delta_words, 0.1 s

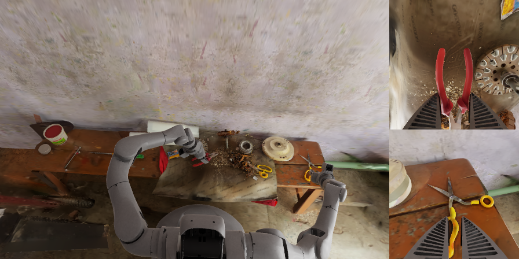R 738 1325 598, 19 76 62, 96 -1 -29, 23. L 62 1266 668, 36 92 14, -26 -5 96, 54. Camera 1377, 0 82 57, 100 0 0

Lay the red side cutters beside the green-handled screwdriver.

R left 37 up 21 away 1 tipnear 1 ccw 9 tipright 3 open 1 L left 66 down 1 near 5 tipnear 6 ccw 18 tipright 3 close 40
